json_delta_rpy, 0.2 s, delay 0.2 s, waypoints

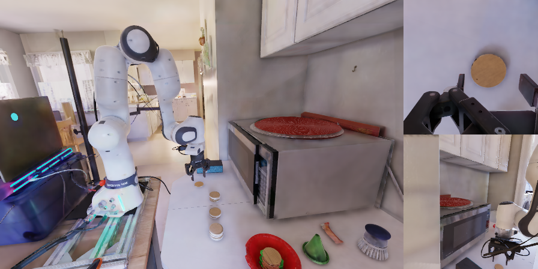R 329 155 44, 0 0 -100, 92 40 0, 68. Camera 320 -645 523, 5 96 -28, 100 -6 -5

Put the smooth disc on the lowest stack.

{"arm": {"position": {"x": 1.2, "y": -0.1, "z": -2.6}, "rotation": {"roll": 0.0, "pitch": -0.1, "yaw": -0.6}}}
